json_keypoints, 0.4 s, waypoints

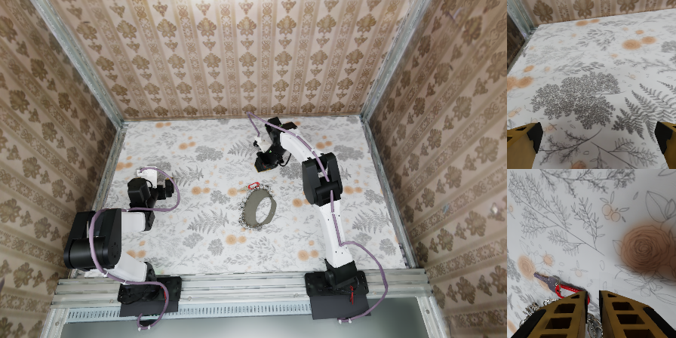R 431 -74 43, -7 45 -89, 43 -79 -43, 12. L 381 332 73, 89 8 -45, 4 -99 -10, 93. Camera -148 -39 973, 53 -1 -85, -3 -100 -1
{"right": {"points": [439.2, -128.3, 149.8, 424.1, -62.0, 49.6, 437.8, -86.9, 36.0]}, "left": {"points": [274.7, 322.2, 126.6, 383.8, 276.1, 66.9, 379.0, 388.4, 78.4]}}

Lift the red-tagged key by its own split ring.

{"right": {"points": [431.6, -114.5, 141.7, 397.3, -47.8, 46.8, 409.7, -71.5, 30.8]}}
